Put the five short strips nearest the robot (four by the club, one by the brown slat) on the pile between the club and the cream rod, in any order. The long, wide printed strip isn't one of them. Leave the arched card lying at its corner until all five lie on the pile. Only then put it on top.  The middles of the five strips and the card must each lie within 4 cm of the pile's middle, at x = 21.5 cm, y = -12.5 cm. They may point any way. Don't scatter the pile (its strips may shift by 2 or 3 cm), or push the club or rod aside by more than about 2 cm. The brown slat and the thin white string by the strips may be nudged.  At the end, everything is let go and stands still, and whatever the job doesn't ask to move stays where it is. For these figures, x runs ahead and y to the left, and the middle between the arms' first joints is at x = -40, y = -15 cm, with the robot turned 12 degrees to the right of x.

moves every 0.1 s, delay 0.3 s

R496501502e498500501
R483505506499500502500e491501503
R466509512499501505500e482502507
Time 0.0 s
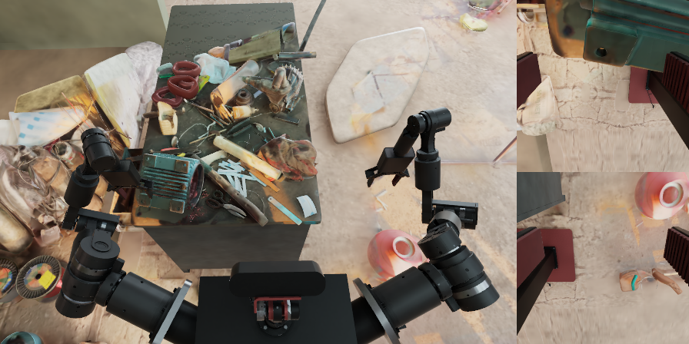C560 R616780395503600498600498503087e641746350 L389764376499600501600501502087e355737343

R449512517499501507500e473502510
R433514519498500508500e464500513
R418515520498500507500e456497515
R405514519498499506500e449493516
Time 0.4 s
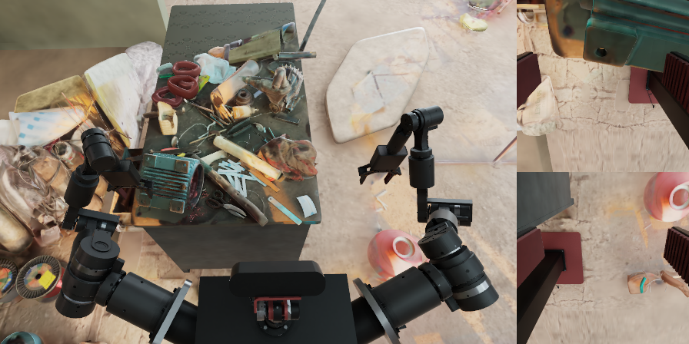C560 R604783400497600498600503501087e634746353 L389764376499600501600501502087e355737343

R395513514499498505500e445489516
R389511508500497503500e441484514
R387508502502496501500e439479511
R389506497505496499500e439475508
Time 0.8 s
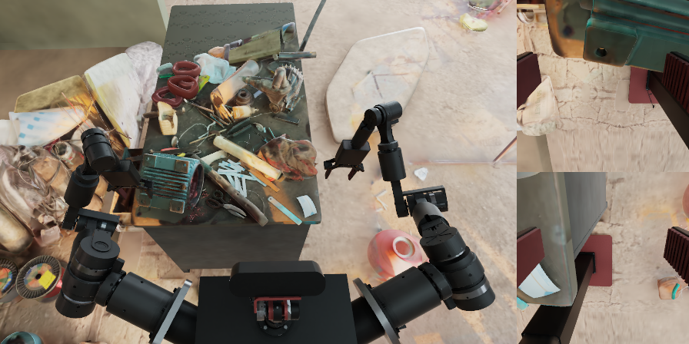C560 R566789409487599497599513499087e615743358 L389764376499600501600501502087e355737343

R396504493508495497500e440472504
R405503491511494496500e443469500
R416500493514495495500e447467497
R427497496516496495500e451466494
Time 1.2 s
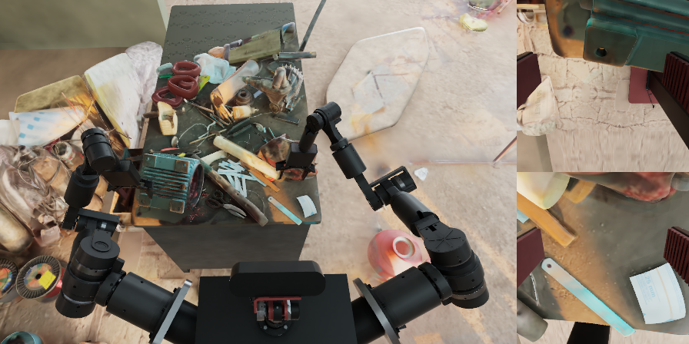C560 R520792409488599503599512503087e590734361 L389764376499600501600501502087e355737343

R438493500517495496500e457467492
R448490505517495497500e463469490
R459489507516496497500e468473489
R469489507514497497500e474478489
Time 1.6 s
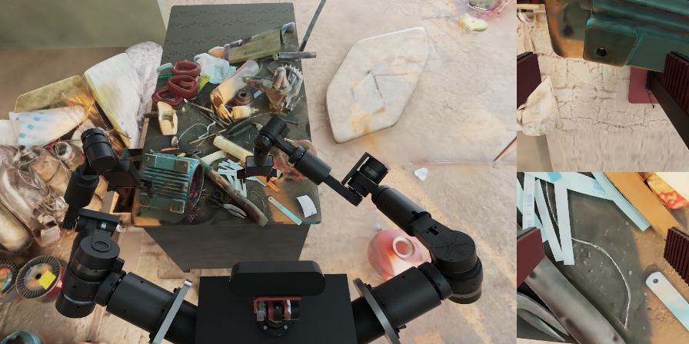C560 R488791408492597525599506510087e570721359 L389764376499600501600501502087e355737343

R478491506510498498500e482484492
R488494504506499499500e490491495
R496498501e497497499
hold
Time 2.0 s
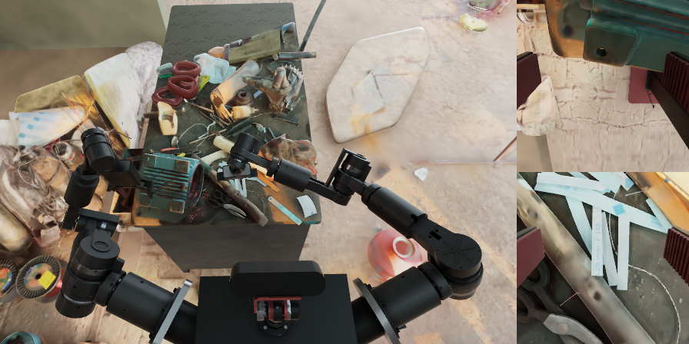C560 R474786410493590543599501514087e560712356 L389764376499600501600501502087e355737343

hold
hold
hold
R502506502500500500460
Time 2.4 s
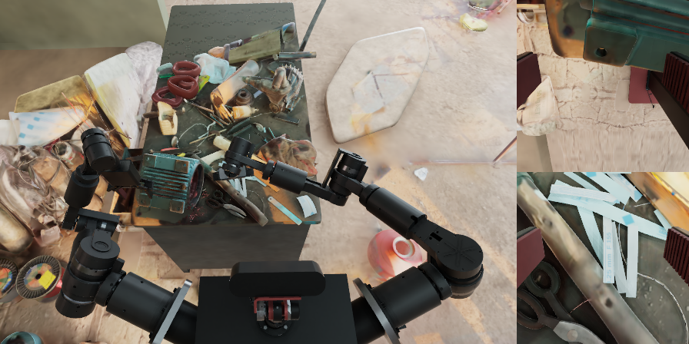C560 R473786411493589545599500515087e558710355 L389764376499600501600501502087e355737343

R503511504501500500460
R502512504501500500460
R501512504500500500467
R501512504500500500486
R502511504
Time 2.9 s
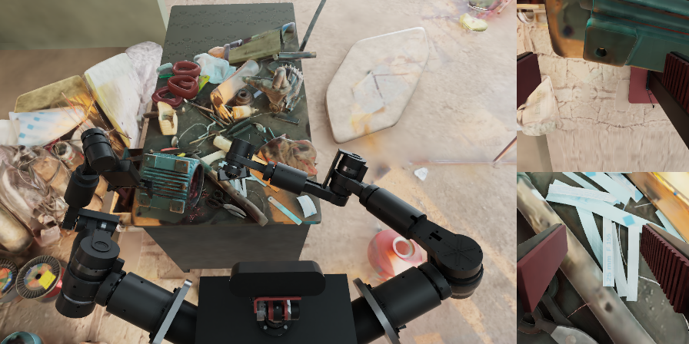C560 R473788412493588546599500515038e558712355 L389764376499600501600501502087e355737343

R501513503
R501514503
R500515502
R500515502
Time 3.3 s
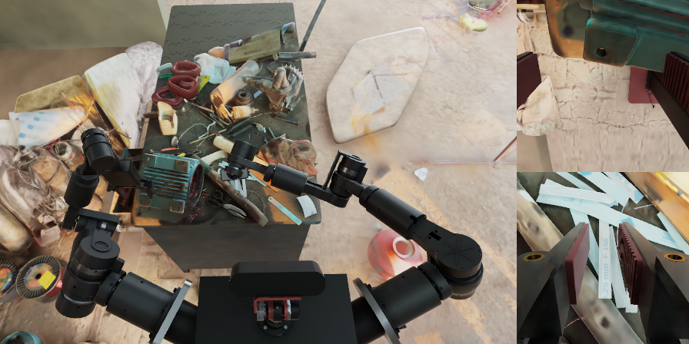C560 R474793414493588546599501514023e558713354 L389764376499600501600501502087e355737343

R500514502e499499500
R501513501e500498500
R501511500
R500506500
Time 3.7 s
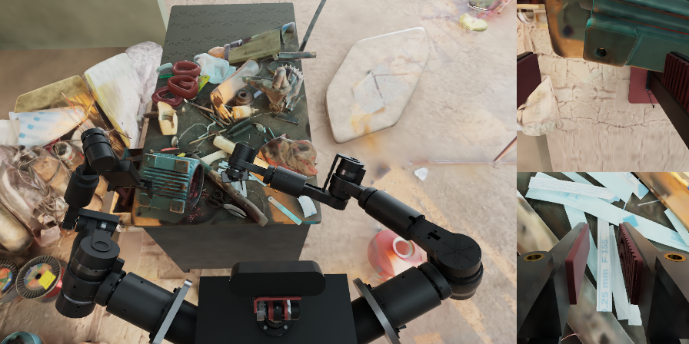C560 R474800415493589546599500514023e558714353 L389764376499600501600501502087e355737343

R500504499
R500504499
R500502500501500500485
R501501500501500500485
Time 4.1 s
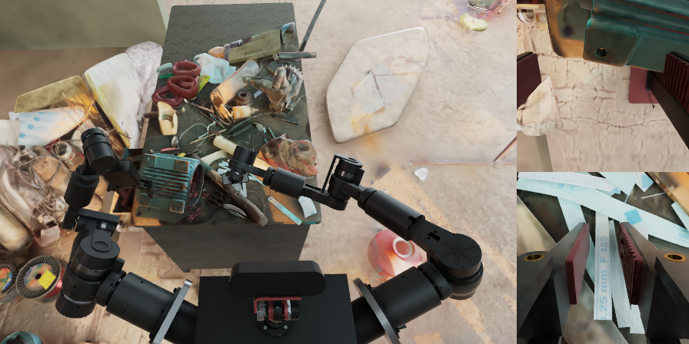C560 R474802416493588546599500514023e558714353 L389764376499600501600501502087e355737343

R501501500500500500491
hold
hold
hold
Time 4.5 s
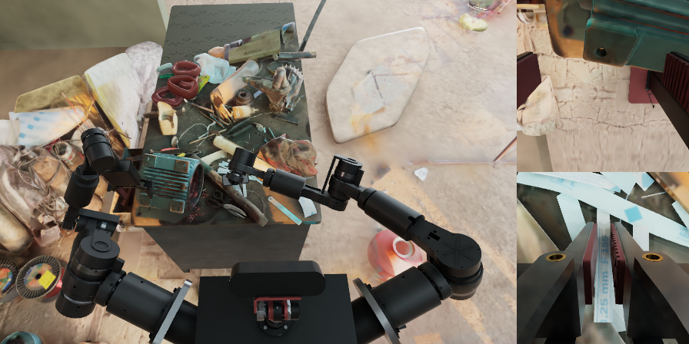C560 R474803416493588547599500515010e558715353 L389764376499600501600501502087e355737343

R501497496
R502493492
R501490495
R500487500
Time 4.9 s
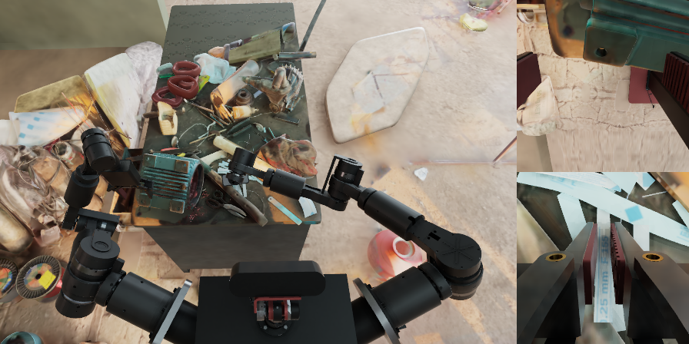C560 R474802414493588547599500514010e558715353 L389764376499600501600501502087e355737343

R499486501
R499485500
R499488500
R499494501e500492503
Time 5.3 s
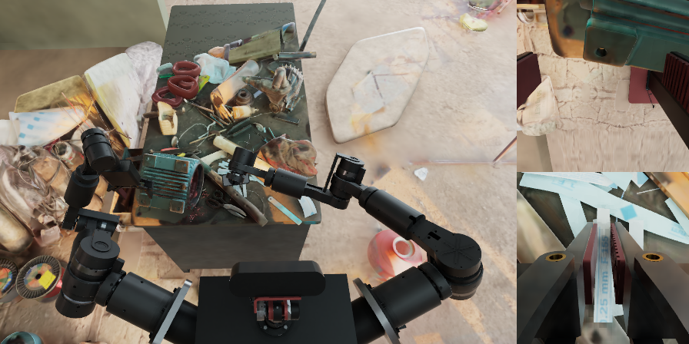C560 R474798413493588547599500514010e559714354 L389764376499600501600501502087e355737343

Re500493502
hold
hold
hold
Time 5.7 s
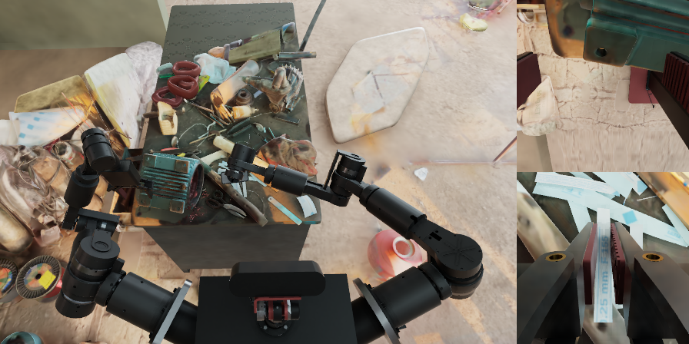C560 R474795413493588546599500515010e559712355 L389764376499600501600501502087e355737343

hold
R497500505502496500500
R494501510503492501500
R494502513504491502500
R494503512504492502500
R494503512504492501500
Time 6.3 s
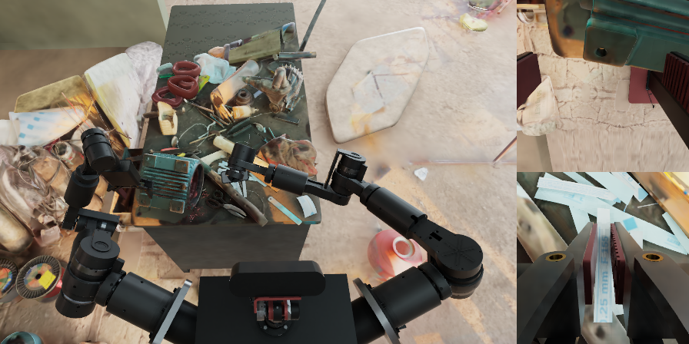C560 R472794415489587548598501520010e561712356 L389764376499600501600501502087e355737343

R494503512504492501500
R493502512504492502500
R494502512503492502500
R494502512503492501500
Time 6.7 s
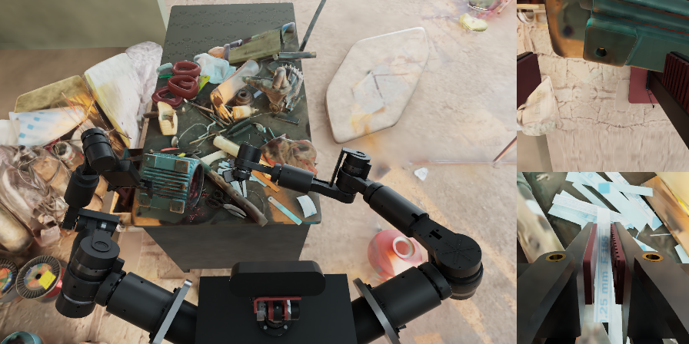C560 R469795421481584552595501532010e565714359 L389764376499600501600501502087e355737343

R494503513504492501500
R494503512504491502500
R495503512503492502500
R494503512503492502500
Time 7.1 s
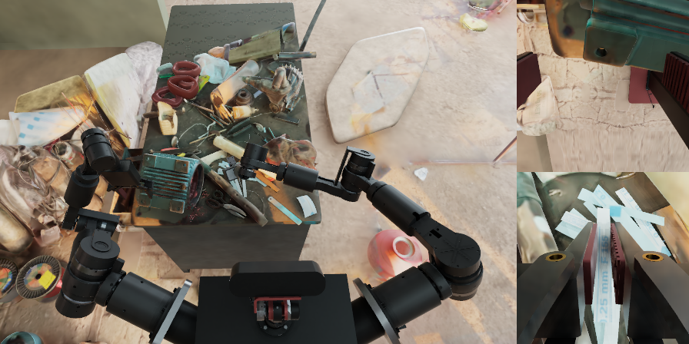C560 R465796426472580553590501544010e570716361 L389764376499600501600501502087e355737343

R493502512504492502500
R494502512504492502500
R494503512504492501500
R496506511502496501500
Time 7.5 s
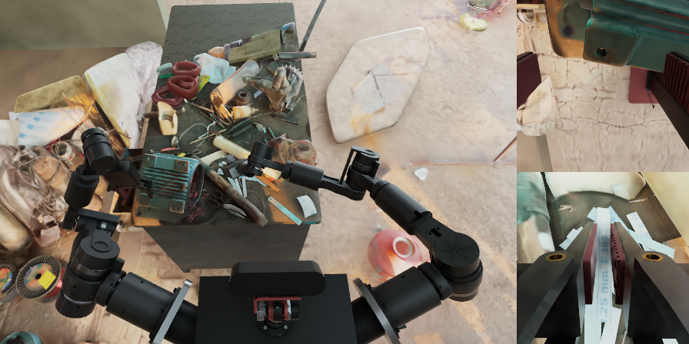C560 R462796431463576554583501556010e574718362 L389764376499600501600501502087e355737343

R496509509
R496507507
R497505502
R499505500
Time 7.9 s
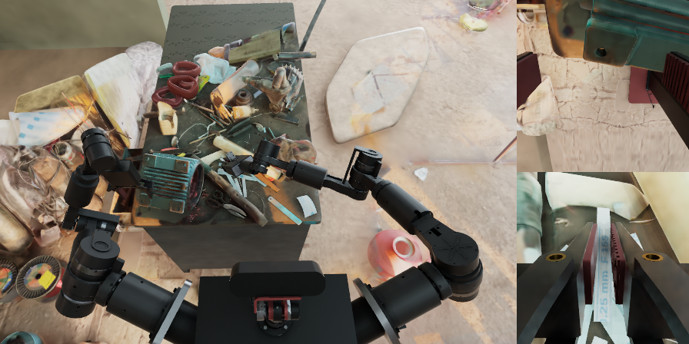C560 R461799436459573554579499562010e575719363 L389764376499600501600501502087e355737343

R500503500500500500514
R500500500500500500514
R500500500500500500510
hold
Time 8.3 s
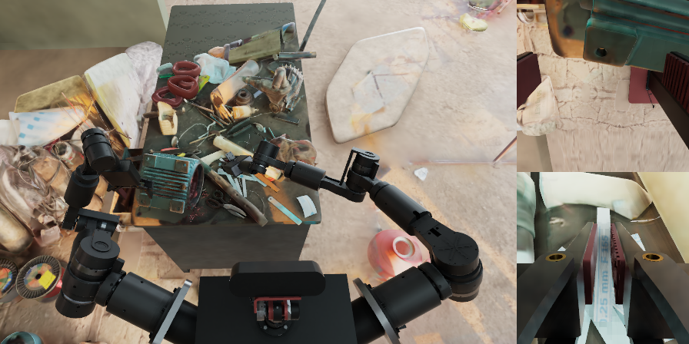C560 R460801436458574553579500562012e573719362 L389764376499600501600501502087e355737343

hold
hold
hold
R500494500
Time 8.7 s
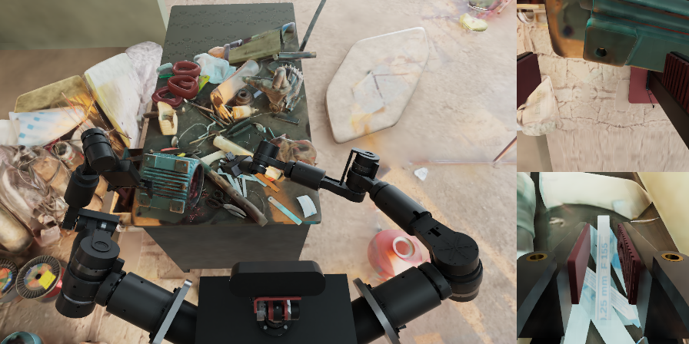C560 R460801436458574553579500562021e573719362 L389764376499600501600501502087e355737343

R500488500
R499485500
R500488500
R502489498499502499500
R504488495497504498500
R504487494497504498500
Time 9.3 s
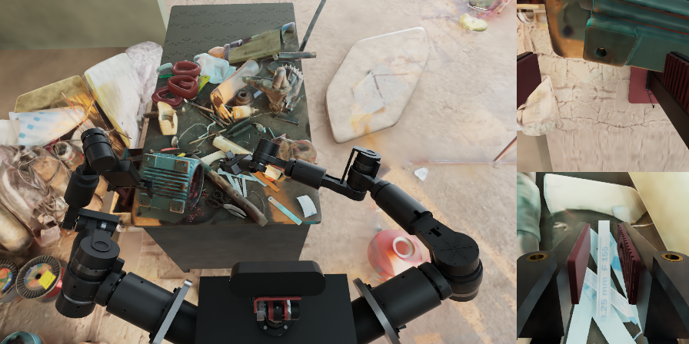C560 R460797436458574553579500562021e574717363 L389764376499600501600501502087e355737343

R504487494497504498500
R504487494497504498500
R503487494497504498500
R503489495498503498500
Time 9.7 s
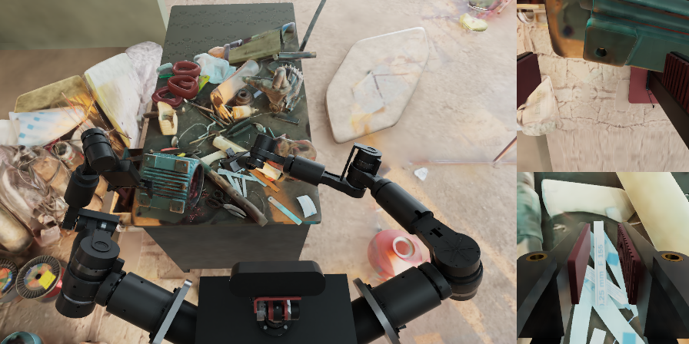C560 R463792434464577553582499557021e572714363 L389764376499600501600501502087e355737343

R501494498
R500498499
hold
hold
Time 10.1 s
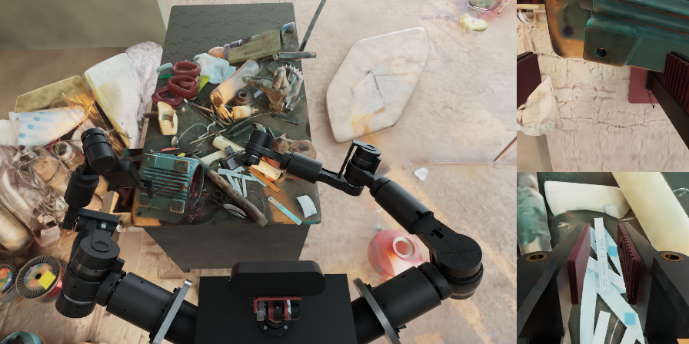C560 R463788432468579552585499553021e570711363 L389764376499600501600501502087e355737343

R502503498499502500500e500501500
R508508491497506500500e499503499
R516514483495511499500e498504497
R522516478495514498500e496505496
R526517476495516497500e495506495
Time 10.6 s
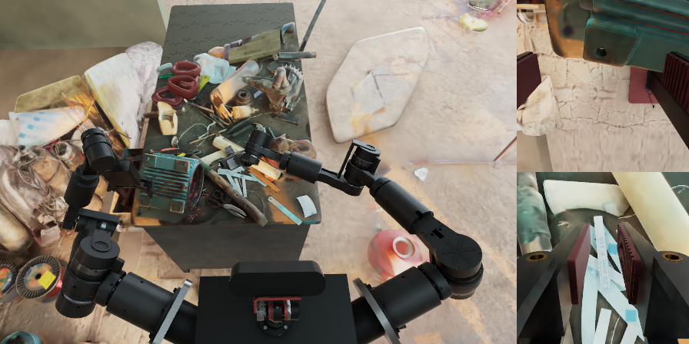C560 R465788431470581551587501549021e570711363 L389764376499600501600501502087e355737343

R527516475495517497500e494506494
R525512477497517498500e494506494
R520508482499513498500e495505495
R512504489499507498500e497503497
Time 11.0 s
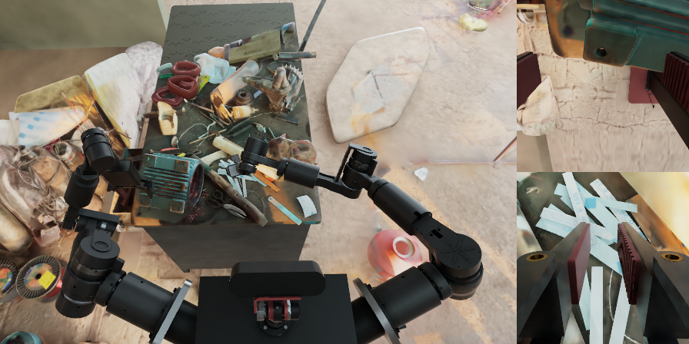C560 R476795422485585550597502525021e568713361 L389764376499600501600501502087e355737343

R504501496e498501499
hold
hold
hold
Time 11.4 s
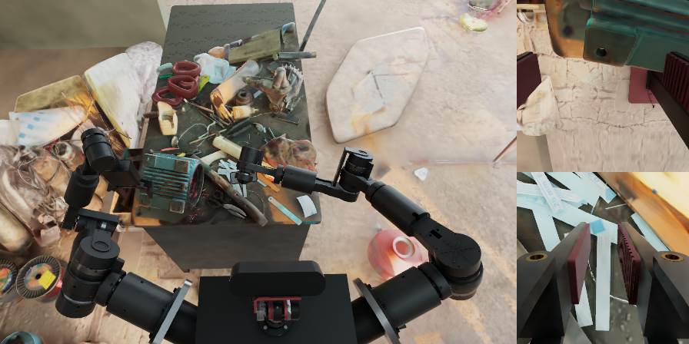C560 R481798416494586550599500513021e567715360 L389764376499600501600501502087e355737343

hold
R501506499
R502512499500501500500
R502513499
R501512499
R501511499
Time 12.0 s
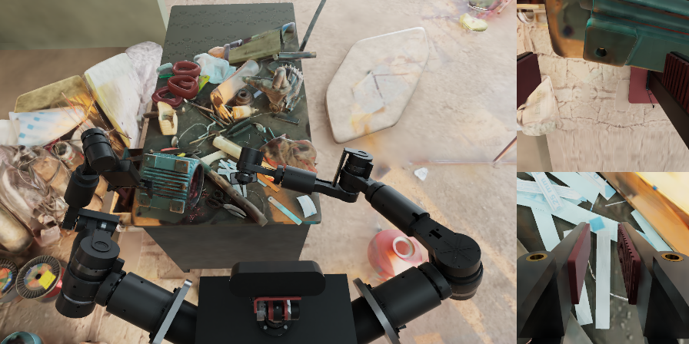C560 R482799416494586550599500512021e567716359 L389764376499600501600501502087e355737343

R500507499
R500503500
R500503500
R500502500500501500495
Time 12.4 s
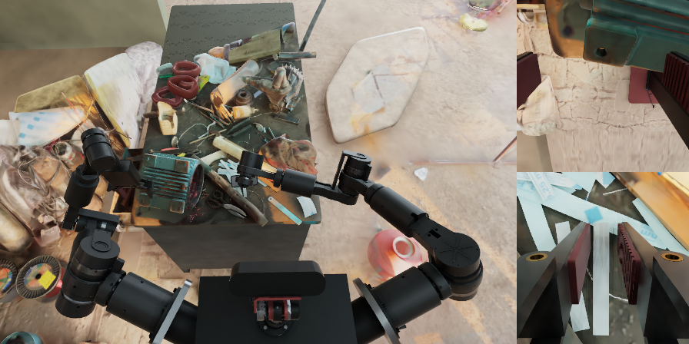C560 R482804416494587550599500512021e567717358 L389764376499600501600501502087e355737343

R500501500500501500495
R500500500500500500495
R500500500500500500495
R500500500500500500495
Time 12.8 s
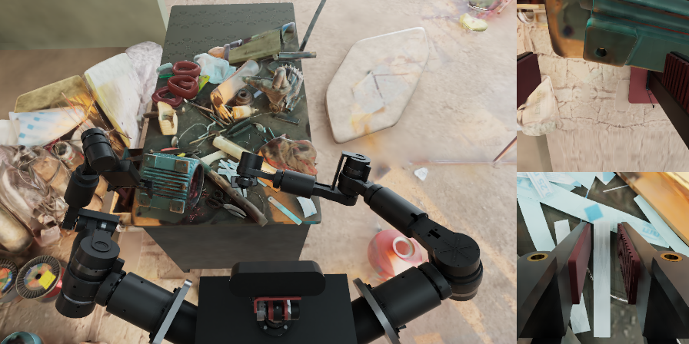C560 R482804416494586550599500511017e566718358 L389764376499600501600501502087e355737343

R500500500500500500495
R500500501500500500495
R500500500500500500495
R500500500500500500495
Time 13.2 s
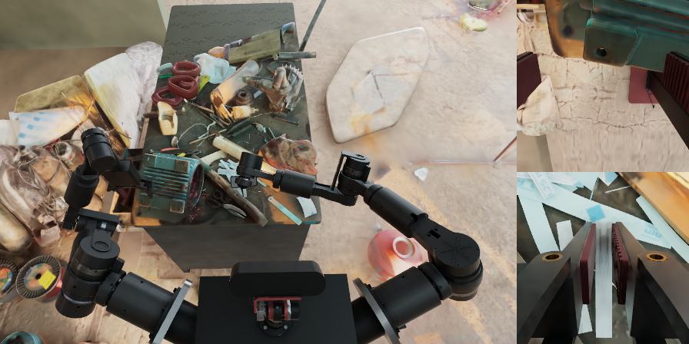C560 R482804416494586550599500511012e566718358 L389764376499600501600501502087e355737343

R500500500500500500509
hold
R500495501
R499490501
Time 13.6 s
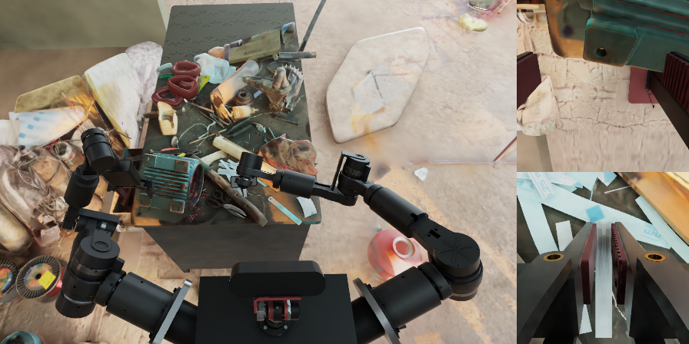C560 R482804416494586550599500511011e566717358 L389764376499600501600501502087e355737343

R500487500
R500486500
R500485501
R500485501
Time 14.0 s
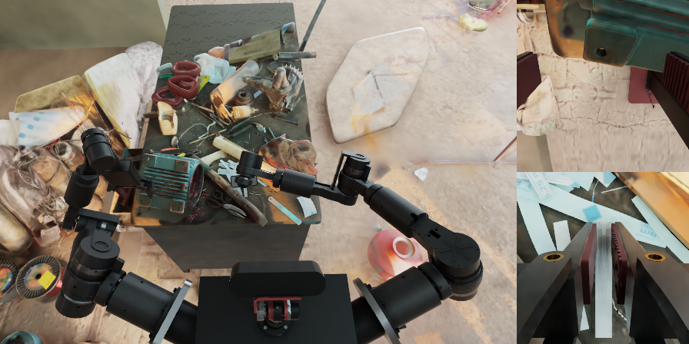C560 R482802416495587550599500511011e566717358 L389764376499600501600501502087e355737343

R500489500
R500495500
hold
hold
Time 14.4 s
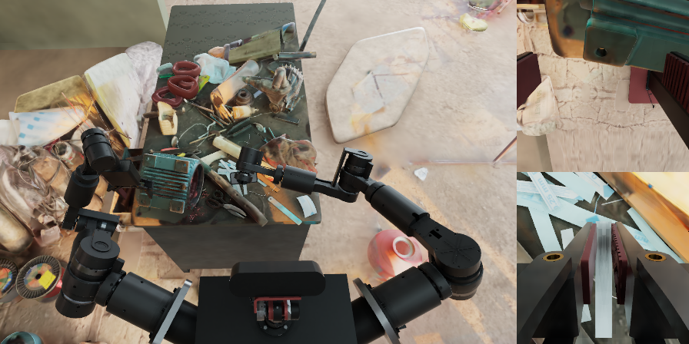C560 R482797416495587550599500511011e567715360 L389764376499600501600501502087e355737343

hold
hold
hold
hold
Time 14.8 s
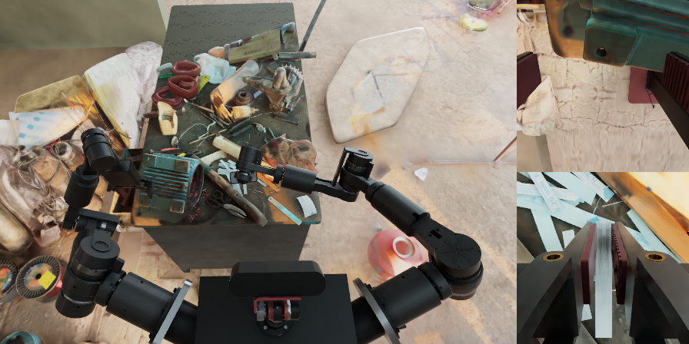C560 R482796416495587550599500511011e567714360 L389764376499600501600501502087e355737343

hold
hold
hold
hold
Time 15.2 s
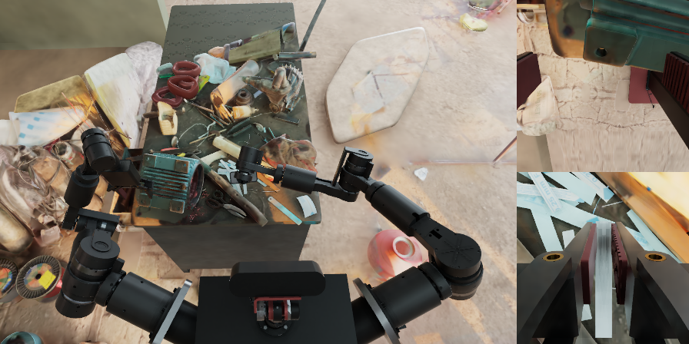C560 R482796416495587550599500511011e567714360 L389764376499600501600501502087e355737343

hold
hold
R496500505501496501500
R492500510502492501500
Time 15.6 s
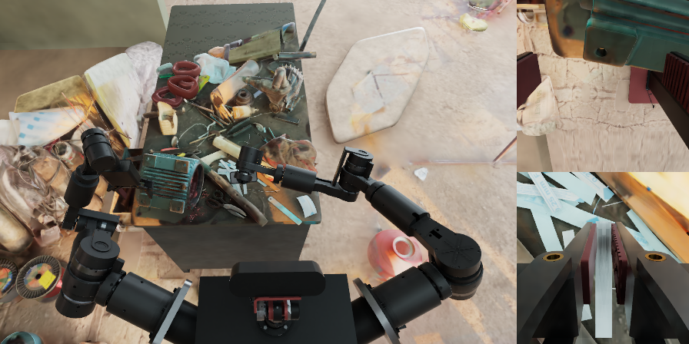C560 R482796416495587550599500511011e567714360 L389764376499600501600501502087e355737343

R491500512503492501500
R493501510502493501500
R493501510502492501500
R493500511503492501500
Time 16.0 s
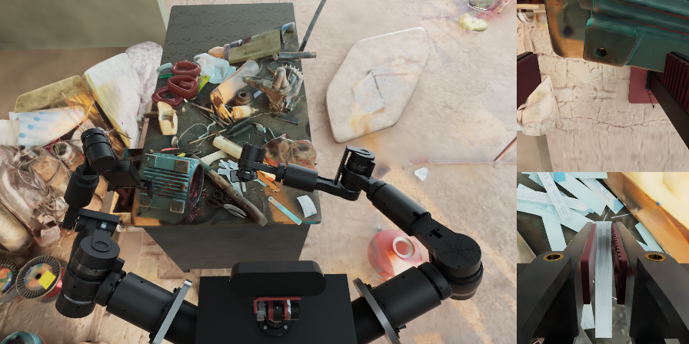C560 R479795420488585551598501521011e569714361 L389764376499600501600501502087e355737343

R493501512503492501500
R493501510502493501500
R493501510501493501500
R492501511502492501500
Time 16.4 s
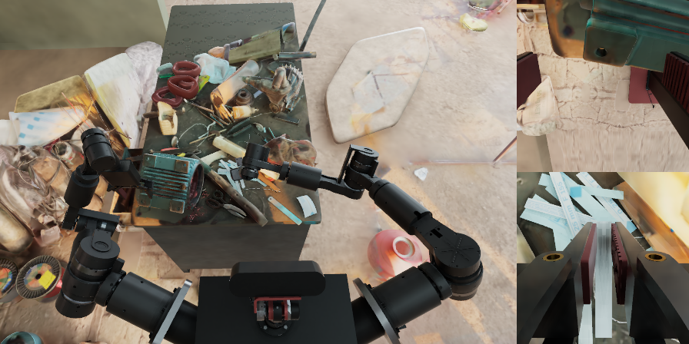C560 R476795424482583553595501532011e572715363 L389764376499600501600501502087e355737343

R492501512502492501500
R494501510502493501500
R494501510502494502500
R493501511502492501500
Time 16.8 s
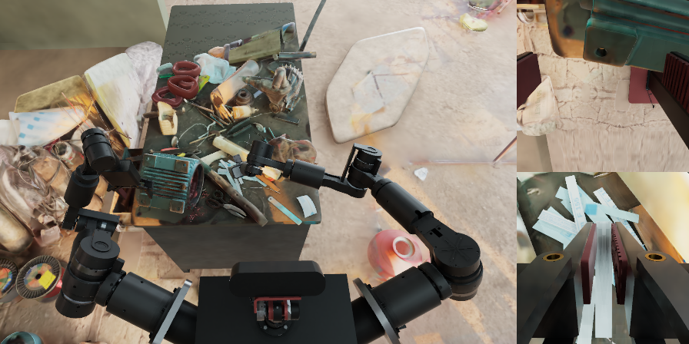C560 R472795428474581552590501544011e574716364 L389764376499600501600501502087e355737343

R492501511502492501500
R494501510502493501500
R493501510502493501500
R492500511502493501500
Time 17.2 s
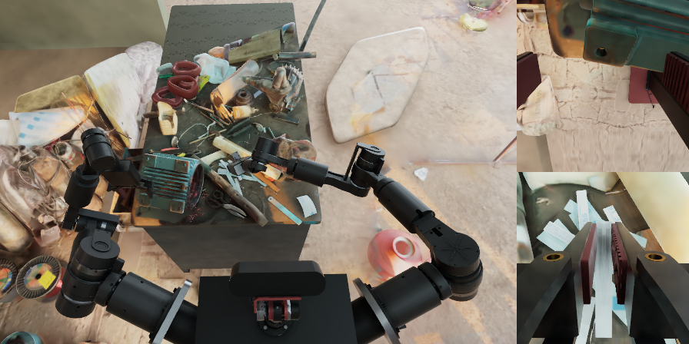C560 R468796432467579552584500554011e577716365 L389764376499600501600501502087e355737343

R492500511502492502500
R493501510501493502500
R495505509
R494508509
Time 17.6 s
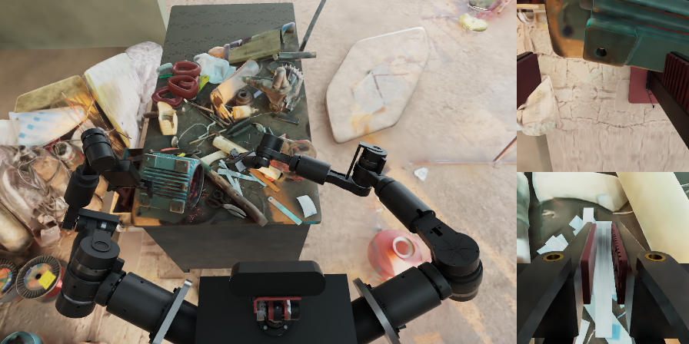C560 R465795436459576550577499564011e577716365 L389764376499600501600501502087e355737343

R495507506
R498505501
R499504500
R500503500500500500514
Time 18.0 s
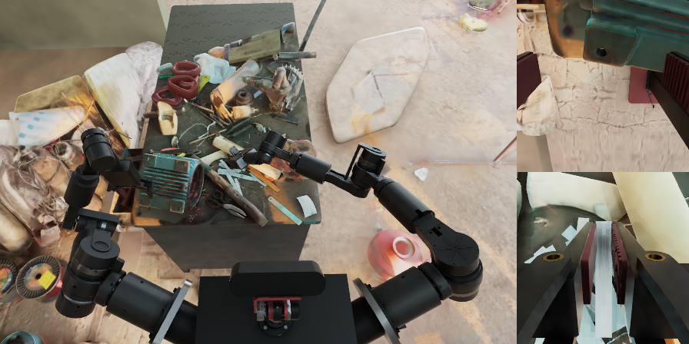C560 R464799440458576549575499566011e576717364 L389764376499600501600501502087e355737343

R500501500500500500512
R500500500500500500508
hold
hold
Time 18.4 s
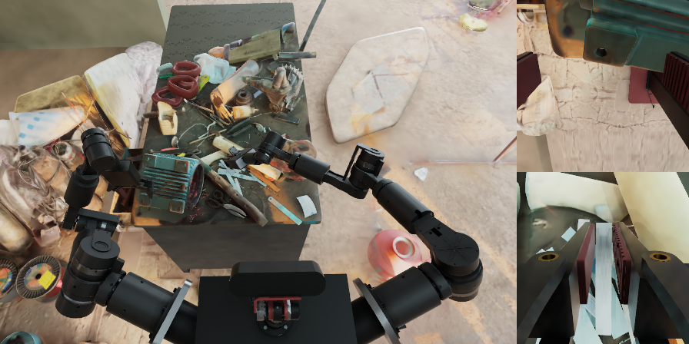C560 R463799440458576549575500566021e575717364 L389764376499600501600501502087e355737343

hold
R500494500
R500488500
R499486500
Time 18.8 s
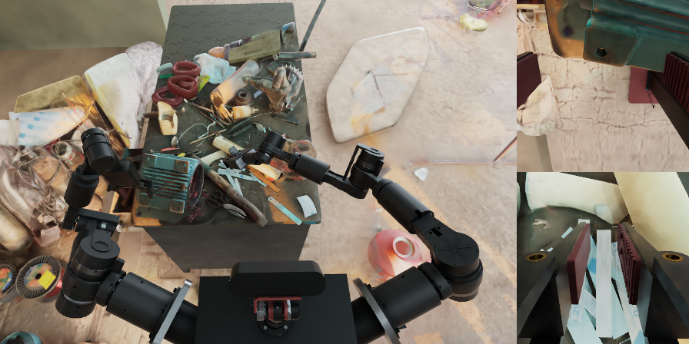C560 R463799440458576549575500566022e576717364 L389764376499600501600501502087e355737343

R500488501
R502489498499502499500
R504489495498504498500
R504487494498504498500
